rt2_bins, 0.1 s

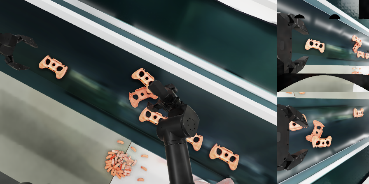R 600 -87 73, 8 37 -93, 98 -18 2, 102. L 397 507 99, 14 -38 -91, -95 -32 -1, 102. Camera 445 -85 1050, 12 8 -99, 58 -81 0

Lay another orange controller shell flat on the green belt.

0 129 132 129 131 128 127 17 128 128 128 128 128 128 15
